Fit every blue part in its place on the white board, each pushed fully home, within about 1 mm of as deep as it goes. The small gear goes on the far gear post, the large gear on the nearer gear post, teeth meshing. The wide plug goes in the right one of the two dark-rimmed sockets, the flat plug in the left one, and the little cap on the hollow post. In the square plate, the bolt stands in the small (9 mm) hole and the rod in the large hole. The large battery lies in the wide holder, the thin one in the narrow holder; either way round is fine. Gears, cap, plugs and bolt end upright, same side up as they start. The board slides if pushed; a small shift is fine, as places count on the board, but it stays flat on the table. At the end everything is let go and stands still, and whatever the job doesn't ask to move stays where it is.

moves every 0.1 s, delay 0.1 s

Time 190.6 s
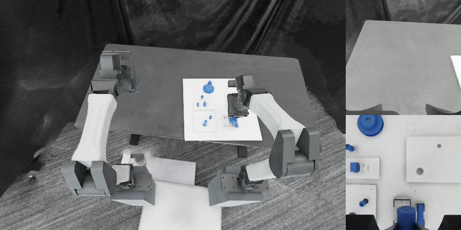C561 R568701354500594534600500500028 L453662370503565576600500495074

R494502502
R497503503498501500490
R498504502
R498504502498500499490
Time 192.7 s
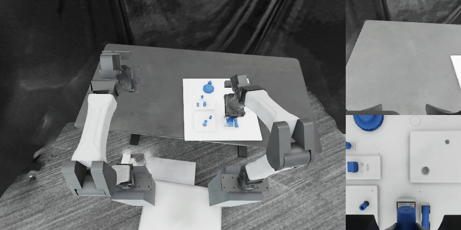C561 R566704354501596529600499499028 L453662370503565576600500495074

R500508500497500500490
R500508500497500500490
R500507500
R500507500498500500490
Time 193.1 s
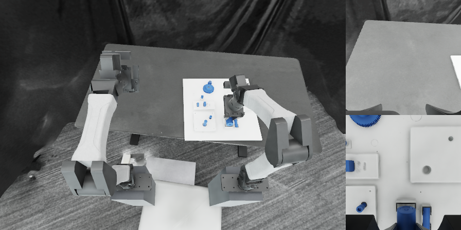C561 R566706354501597526600499500028 L453662370503565576600500495074

R500507502
R500508503
R500508505501500500490
R500509505
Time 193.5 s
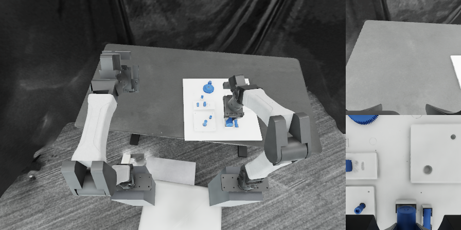C561 R566707354502597524600498500028 L453662370503565576600500495074

R500508504504500501490
R500508501506500500490
R500508500508500500490
R500505501510500500490
